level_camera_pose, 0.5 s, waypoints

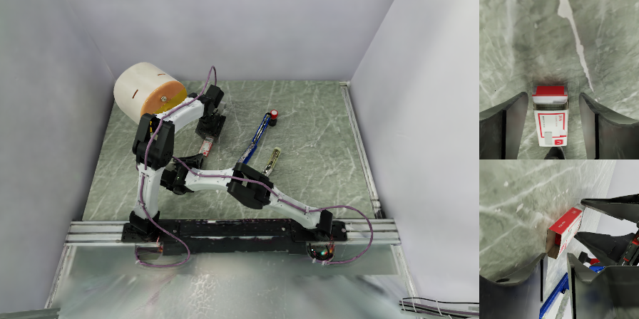R -157 912 482, 7 45 89, -1 -89 45, 22. L -118 913 585, 7 97 23, 95 1 -31, 52. Camera 936, 1 89 46, 100 -1 0
R461728371507545589499411545022 L471728396507597523595501469052

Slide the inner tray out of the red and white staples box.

R461728371507545589499411545021 L470728396507597523595500469052
